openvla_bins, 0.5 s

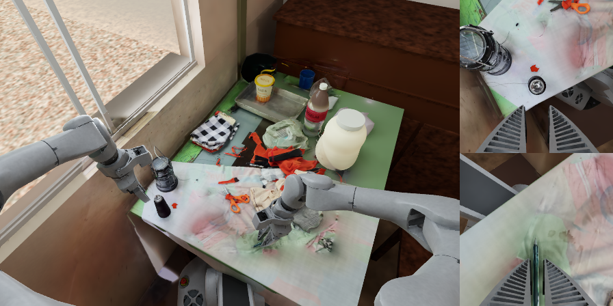R 119 321 1031, -25 69 68, -37 -72 59, 18. L -299 147 987, 15 57 81, 55 63 -55, 34. Camera 1025, -2 -63 -78

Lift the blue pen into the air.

128 128 128 128 128 128 13 128 128 128 128 128 128 76
